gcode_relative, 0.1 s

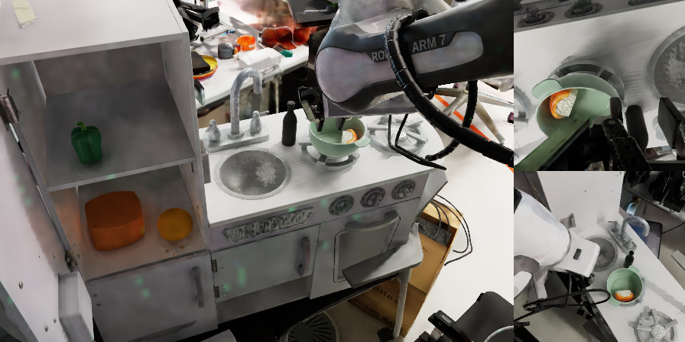R 667 -89 254, 29 -12 -95, 47 88 3, 34. Camera 213 417 737, 59 -45 -67, -60 -80 0

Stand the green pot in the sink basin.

G91 G1 X0.3 Y-8.4 Z-1.8 A0.3 B0.1 C-0.3 S34.4
